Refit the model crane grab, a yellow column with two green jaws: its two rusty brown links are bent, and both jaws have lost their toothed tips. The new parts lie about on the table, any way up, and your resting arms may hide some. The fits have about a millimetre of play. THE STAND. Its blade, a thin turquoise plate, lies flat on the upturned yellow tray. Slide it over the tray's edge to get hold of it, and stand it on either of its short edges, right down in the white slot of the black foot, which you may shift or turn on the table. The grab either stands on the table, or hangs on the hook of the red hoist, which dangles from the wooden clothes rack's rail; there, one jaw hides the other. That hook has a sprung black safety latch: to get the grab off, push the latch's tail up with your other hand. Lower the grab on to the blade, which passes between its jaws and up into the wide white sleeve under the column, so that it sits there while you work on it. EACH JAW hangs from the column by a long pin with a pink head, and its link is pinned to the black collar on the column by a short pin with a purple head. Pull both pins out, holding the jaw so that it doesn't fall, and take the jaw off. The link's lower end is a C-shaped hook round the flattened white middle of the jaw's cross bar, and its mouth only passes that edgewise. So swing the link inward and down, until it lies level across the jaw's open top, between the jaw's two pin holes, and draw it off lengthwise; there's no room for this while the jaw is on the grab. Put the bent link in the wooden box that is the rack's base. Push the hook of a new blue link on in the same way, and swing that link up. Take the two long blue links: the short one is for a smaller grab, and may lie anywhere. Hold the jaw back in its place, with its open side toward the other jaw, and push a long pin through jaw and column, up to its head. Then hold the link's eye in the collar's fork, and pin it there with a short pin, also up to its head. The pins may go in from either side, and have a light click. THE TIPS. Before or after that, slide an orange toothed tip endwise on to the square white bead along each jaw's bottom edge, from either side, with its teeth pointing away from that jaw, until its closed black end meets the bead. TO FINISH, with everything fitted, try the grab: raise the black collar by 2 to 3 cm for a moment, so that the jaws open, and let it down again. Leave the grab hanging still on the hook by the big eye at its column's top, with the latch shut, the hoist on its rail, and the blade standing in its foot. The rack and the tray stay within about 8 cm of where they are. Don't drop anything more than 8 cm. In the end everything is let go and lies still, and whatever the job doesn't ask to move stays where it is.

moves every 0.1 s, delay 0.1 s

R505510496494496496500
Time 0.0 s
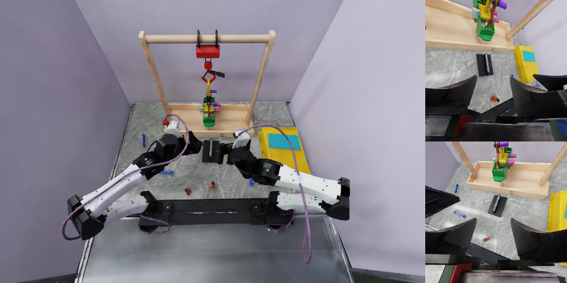C559 R517678352466538586594519529087 L479679361544540580584451478087

R511521492489492491500
R529527498484493488490
R547527506482496487490
R563524515481501486483
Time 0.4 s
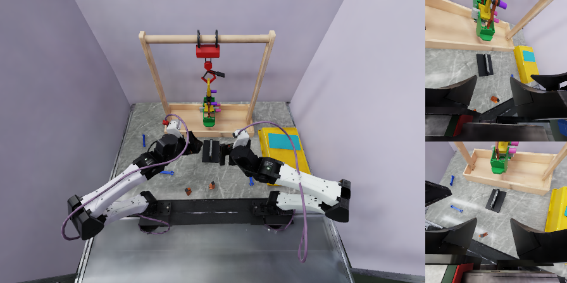C559 R521683352466548581594516530081 L479679361544540580584451478087

R569523518480502486490
R571523519480503484484
R571521521480503484490
R570517522481503484484
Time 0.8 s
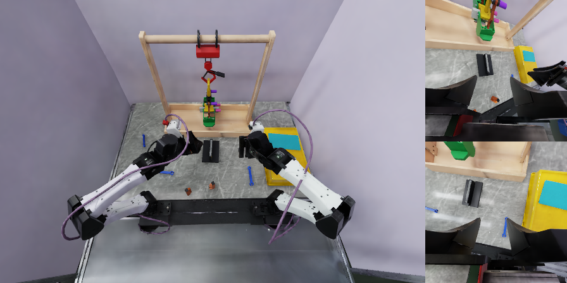C559 R546692361484567573599508514063 L479679361544540580584451478087

R571516524481503485490
R572516523480503485484
R573515524480503485490
R573515523480503484484
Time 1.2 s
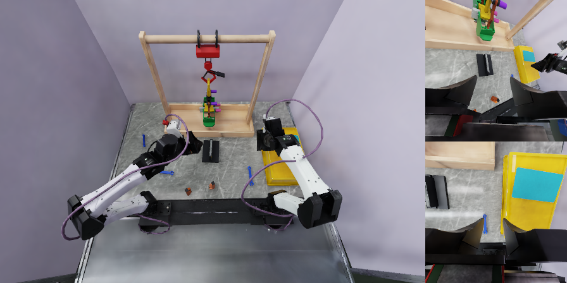C559 R567699368502581559600496502048 L479679361544540580584451478087

R574515523479504484490
R575515521479505484484
R578514521478506483490
R578514519477506483484
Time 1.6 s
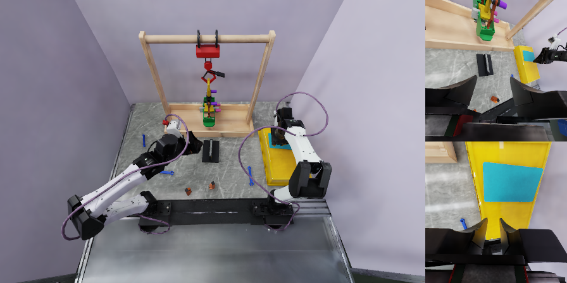C559 R592708376520592535598481494027 L479679361544540580584451478087

R578513518476507483490
R573513521479506486487
R569513522481506488493
R559509518484505489493
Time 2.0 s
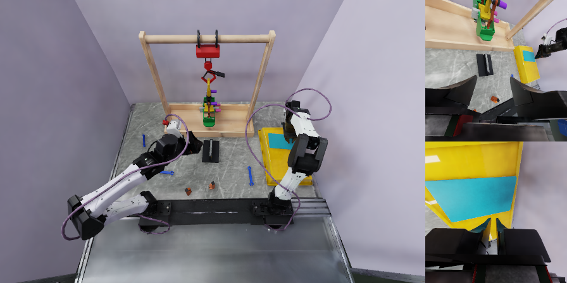C559 R615716385533593513594467491011 L479679361544540580584451478087

R551506514486504490500
R536501506489503492494
R526496501491502494500
R516493496493501496500
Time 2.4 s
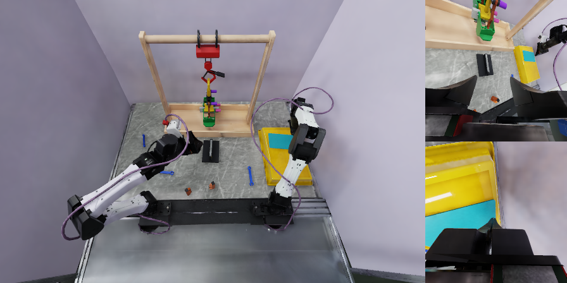C559 R628721392541591502591460490000 L479679361544540580584451478087

R511491495495500497500
R508492495496500497500
R507493495496500498500
R507493496497500498500
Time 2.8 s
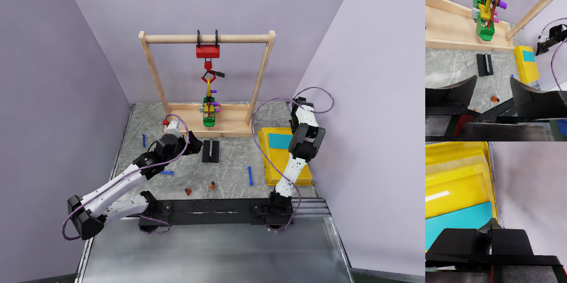C559 R630721392542591499590458491000 L479679361544540580585451478087

R506493496497500498500
R506494496
R504496496
R502499498
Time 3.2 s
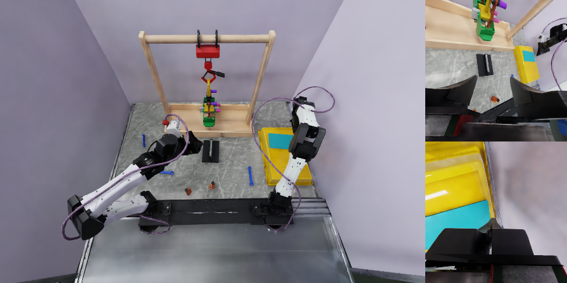C559 R631719392543590497590457491000 L479679361544540580585451478087

hold
hold
hold
hold
